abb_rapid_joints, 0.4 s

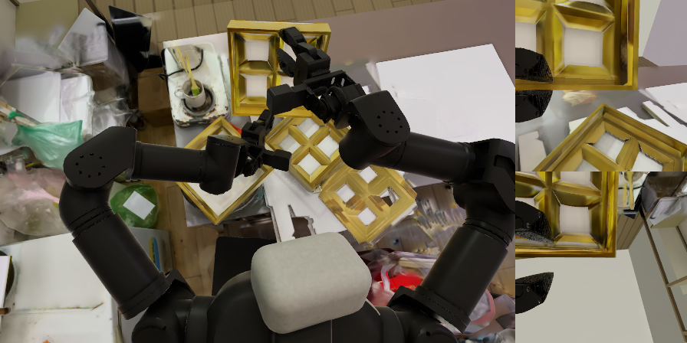R joints 80 -146 -99 -116 -17 56 20, 623 39 491, 80 47 -37, 42 0 91, 40. L joints 68 142 54 -126 55 44 31, 545 45 247, 78 -37 -50, -54 -1 -84, 8. Camera 155 69 1102, 23 1 -97, 5 -100 0
T_ROB_R: MoveAbsJ [80.2,-146.1,-98.7,-115.6,-17.2,56.5,20.1], vmax, fine, tool0;
T_ROB_R: g_MoveTo 39.6;
T_ROB_L: MoveAbsJ [68.2,141.6,54.0,-125.9,54.8,44.5,31.1], vmax, fine, tool0;
T_ROB_L: g_MoveTo 7.8;

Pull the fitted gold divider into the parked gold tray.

T_ROB_R: g_MoveTo 40.4;
T_ROB_L: MoveAbsJ [68.4,142.5,53.7,-125.6,54.4,44.5,31.5], vmax, fine, tool0;
T_ROB_L: g_MoveTo 0.0;
